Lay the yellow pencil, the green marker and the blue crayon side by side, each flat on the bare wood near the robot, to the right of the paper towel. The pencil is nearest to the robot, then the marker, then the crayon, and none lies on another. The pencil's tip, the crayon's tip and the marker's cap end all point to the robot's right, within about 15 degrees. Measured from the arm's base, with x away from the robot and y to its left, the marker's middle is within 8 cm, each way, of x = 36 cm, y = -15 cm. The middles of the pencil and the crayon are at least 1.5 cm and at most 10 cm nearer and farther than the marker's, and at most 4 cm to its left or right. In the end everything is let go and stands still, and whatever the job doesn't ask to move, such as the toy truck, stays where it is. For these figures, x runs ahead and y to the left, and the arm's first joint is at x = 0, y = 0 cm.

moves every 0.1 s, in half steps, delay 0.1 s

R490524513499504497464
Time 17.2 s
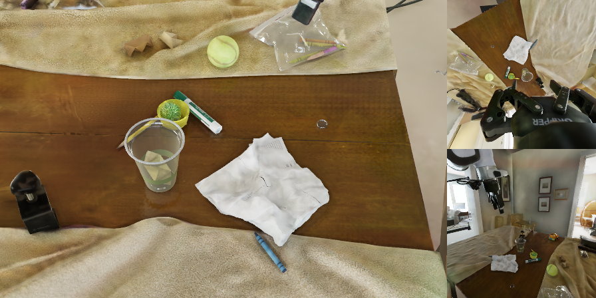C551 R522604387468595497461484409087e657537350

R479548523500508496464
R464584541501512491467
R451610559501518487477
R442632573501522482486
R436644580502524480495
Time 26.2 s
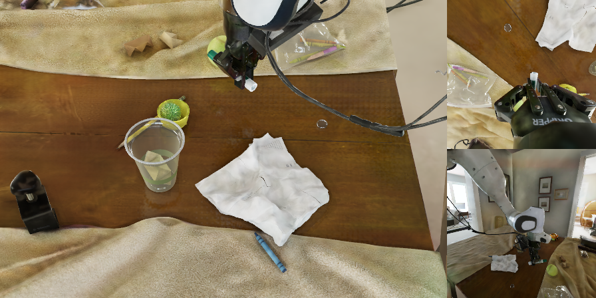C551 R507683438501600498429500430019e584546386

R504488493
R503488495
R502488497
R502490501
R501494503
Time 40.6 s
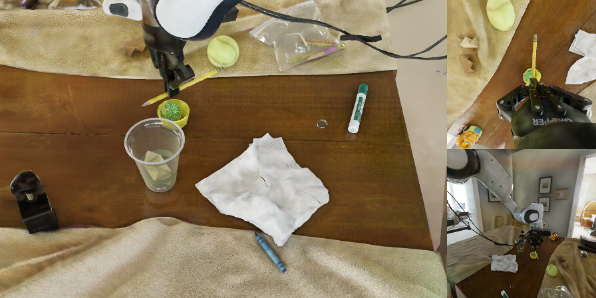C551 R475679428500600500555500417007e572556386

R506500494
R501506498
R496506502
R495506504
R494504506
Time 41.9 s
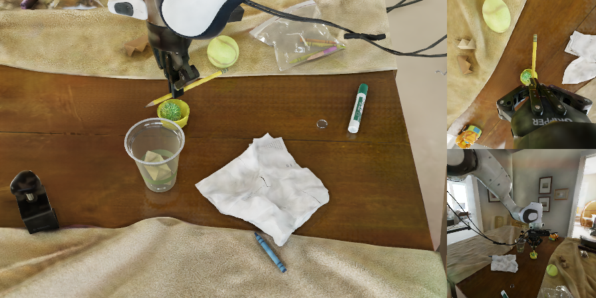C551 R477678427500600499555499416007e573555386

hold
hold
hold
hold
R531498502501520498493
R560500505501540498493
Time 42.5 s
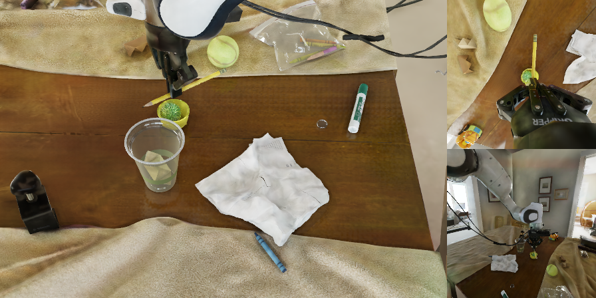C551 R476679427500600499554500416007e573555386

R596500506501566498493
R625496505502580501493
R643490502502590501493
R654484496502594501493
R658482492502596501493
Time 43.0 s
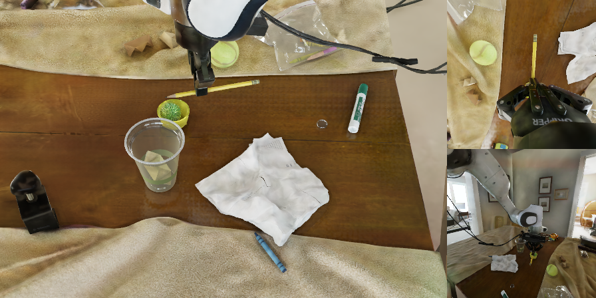C551 R490681431501600500517499401007e578551385

R659482488502598501493
R657482487502598501493
R655484486501598503493
R654484485501598503493
R652486484501598503493
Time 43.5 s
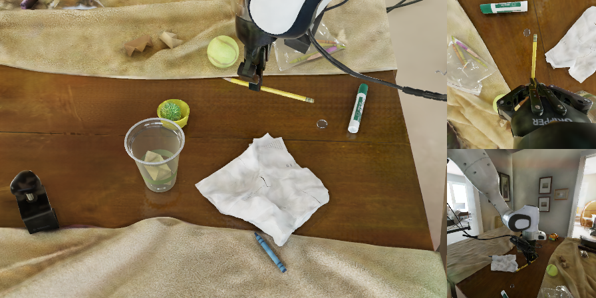C551 R515681434502600500458501409007e589542381

R650486483501598503493
R649488482500598504493
R647488481500598504493
R646488482501598503493
R646492482501598503493
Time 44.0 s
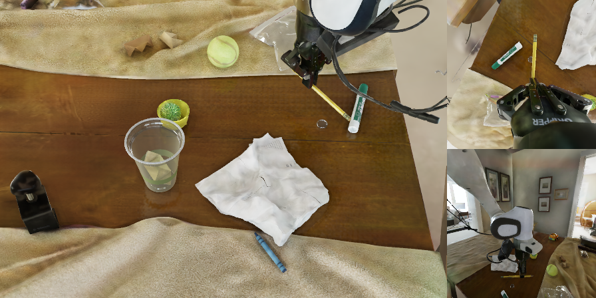C551 R540682436502600500414501450007e601536378

R645494484501596503493
R642506485501596503493
R638518484501596503493
R618536482501580503493
R597552481501564503493
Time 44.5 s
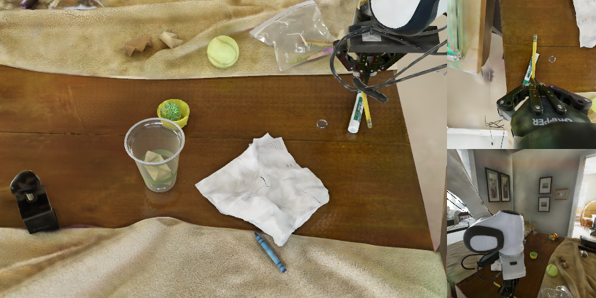C551 R562683438502600500400502502007e611533377

R563560480501540503493
R538566479499524502493
R522560483500512500493
R514552488
R512534488
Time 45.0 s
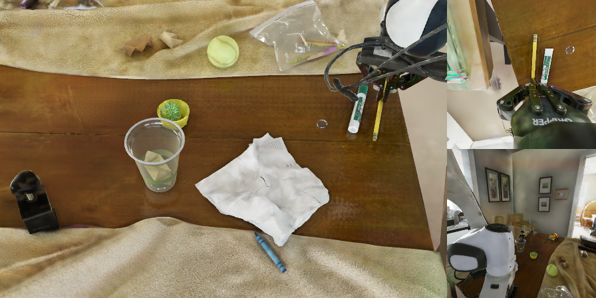C551 R573693437500600500404500529007e608535380

R512520491
R510508495
R508502495
R508500495
R508500495
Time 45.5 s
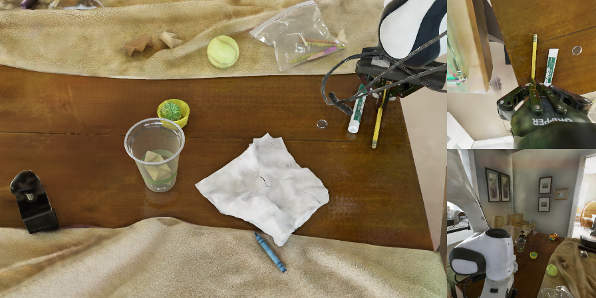C551 R573696436501600500405501530007e604536382

R506500494
R506500494
R504500493
R504500493
R501500494
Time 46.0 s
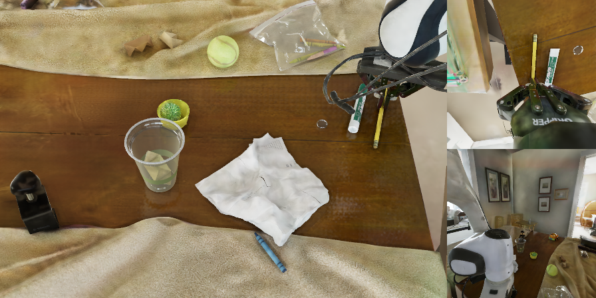C551 R574696436501600500404501529007e604536383

R500498496
hold
hold
hold
R500496500500500500515
R500494500500500500515
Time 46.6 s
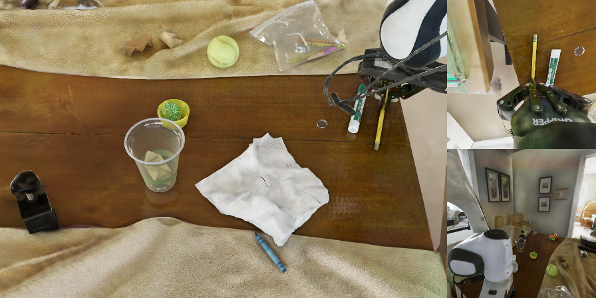C551 R574697435501600500404501529007e605536382

R498478499500500500515
R500462500500500500506
R494436487500498500500
R488416469497494501500
R465410430496486500500
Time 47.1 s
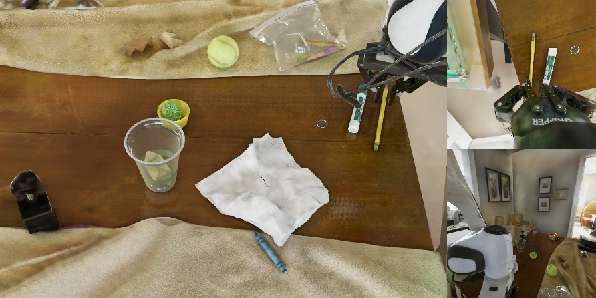C551 R574692437500600502404500527022e609535380

R444412399496478500500
R428434371496470500500
R419456356498468499500
R419478351499466497500
R422492353499466495500
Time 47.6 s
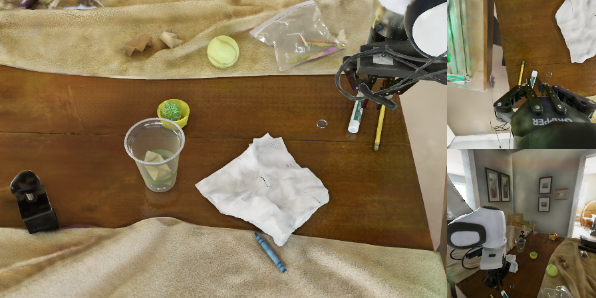C551 R561680419498600500400498509022e624531369

R423498356500464493500
R421500359500466493500
R418500360499466495500
R417502362499466495500
R413504364500466493500
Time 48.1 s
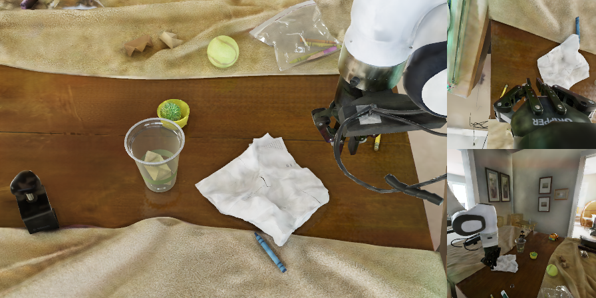C551 R545679392497600501402497483022e623530364

R408506366500468493500
R405514366499468490500
R403520365499468490500
R412530378499472490500
R420540389500474488500
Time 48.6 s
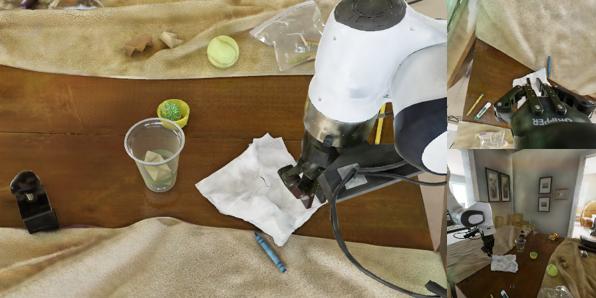C551 R530677366495600500409496459022e615531361

R438548416500482488500
R449554437499490490500
R467546462499498490500
R476534478500502493500
R482524487500504496500
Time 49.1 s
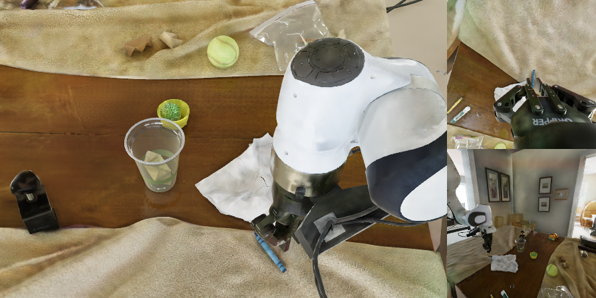C551 R521682354498600500414499448022e603533359

R486516489
R488514488
R490512489
R492512490
R494512494
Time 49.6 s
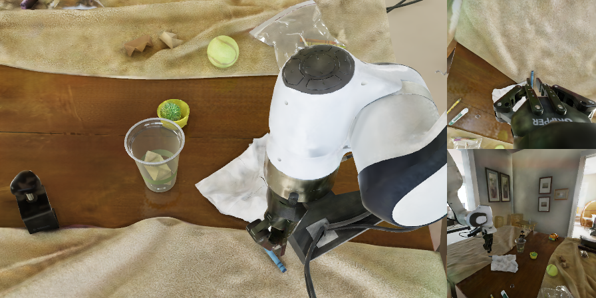C551 R520684352499600500414499449022e600534358

R496508500
R498504503
R500500504
R501496505
R502496504
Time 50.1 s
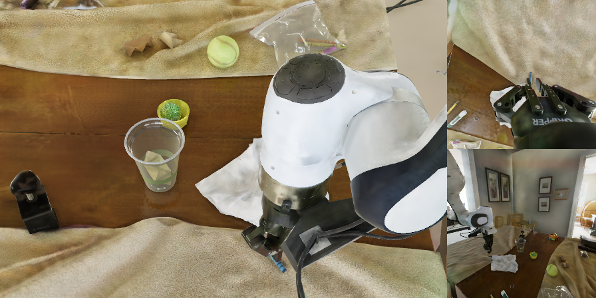C551 R519685352500600500413500450022e597535358

R502496504
R502496504
R503496502
R502496501
R503496499
R503496499
R503496499
R503496499
R503496499
R504498500
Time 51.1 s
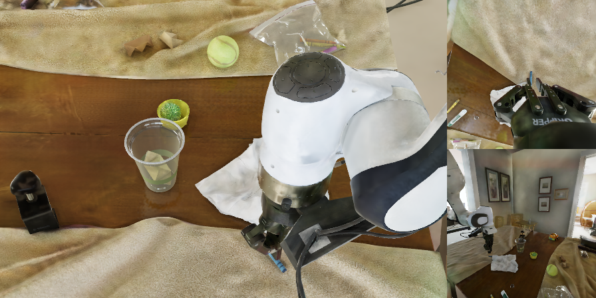C551 R519685352500600500414500450022e598535358

R504498500
R505500499
R505500499
R504500500
hold
hold
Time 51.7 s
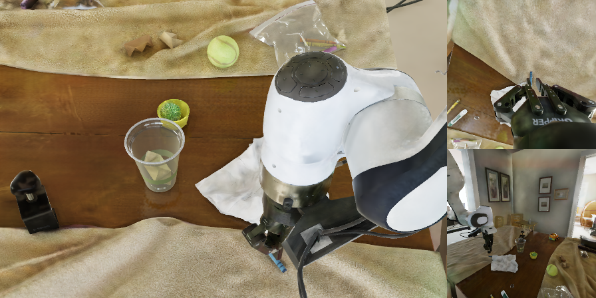C551 R519685352500600500414500450022e598535358

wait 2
R499518497
R497532493500498500500
R495534492
R491544492
R488548493
R487546495
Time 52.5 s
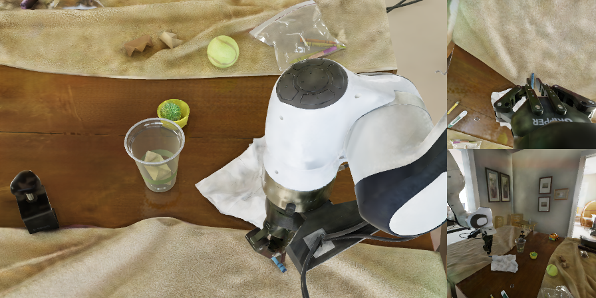C551 R521687352501600500414501449022e597535358

R486544496
R483540497
R483536497
R482532499
R480530498
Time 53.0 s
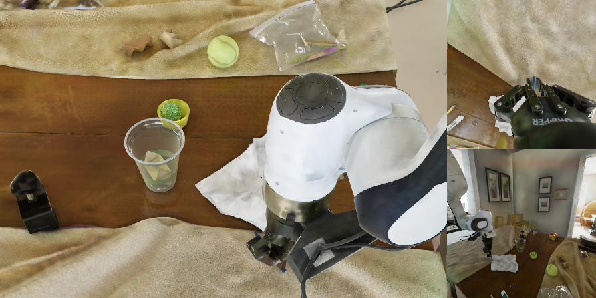C551 R521692351501600500414501449022e592537358

R480530498
R480528498
R480528498
R479526497
R479522497
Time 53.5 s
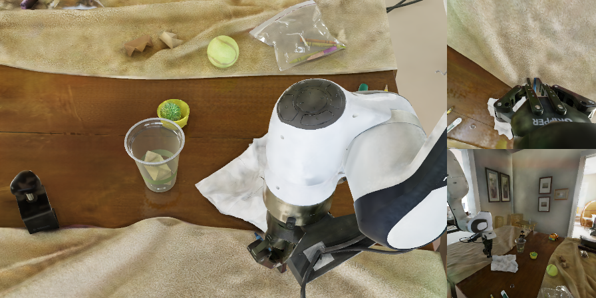C551 R521694351501600500414501449022e590538358

R479520497
R480518498
R480518498
R480518498
R482518499
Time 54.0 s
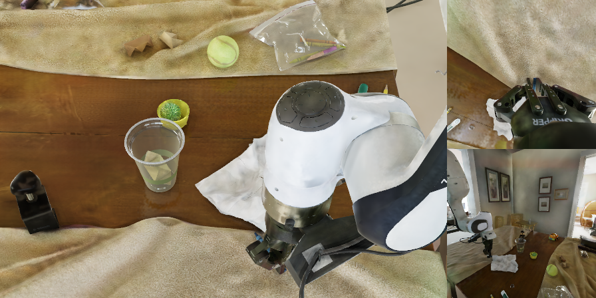C551 R521695351501600500414501449022e590538358

R485516498
R487516499
R489516498
R491516499
R491516499
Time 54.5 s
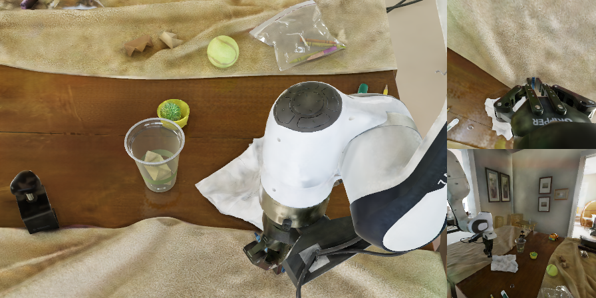C551 R520695351500600500414500449022e589539358

R491516499
R491518499
R488518500
R487520502
R486522503
R486522503
R487522502
R487522502
R487522502
R487522502
R487522502
R487522502
R487522502
R487522502500498500478
R487522502500498500478
R487520502500498500481e474514501
R488520500498500499491
R493516500498500499493
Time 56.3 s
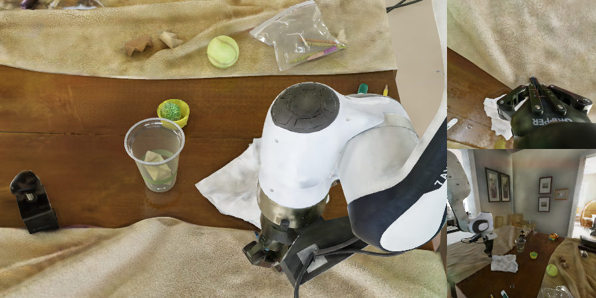C551 R519695351500600500414500449007e588539358

R496516500498500499493
R497516501498500499493
R497516501
R497516501
R497514501
R497514501
R497514501
R497514501
R497514501
R497514501
R497514501
R497514501
R499514502
R499514502
R497494501
R497474501
R496438502
R500402504498502499493
R521388543498514499493
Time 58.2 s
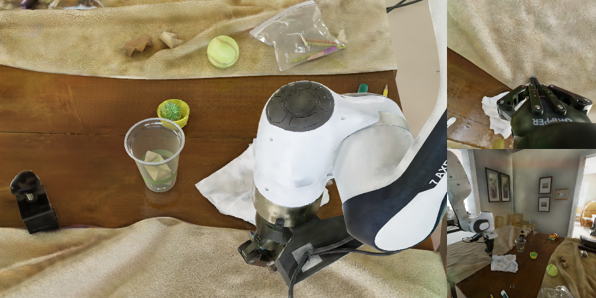C551 R517694352500600501414500449007e589539358

R542386579498522499493
R560410606498528499493
R575438617498528499493
R565462578497518498493
R550478537497508498493
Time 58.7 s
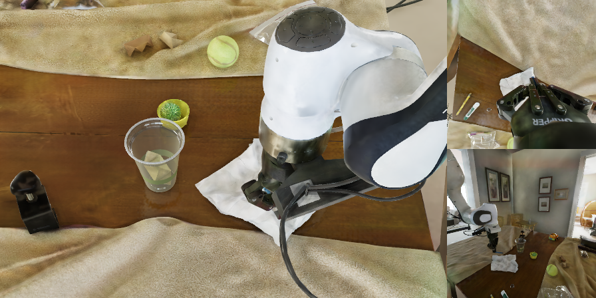C551 R520680367499600501407500463007e603533361

R534484506
R525486494
R521486492
R519486492
R516486493
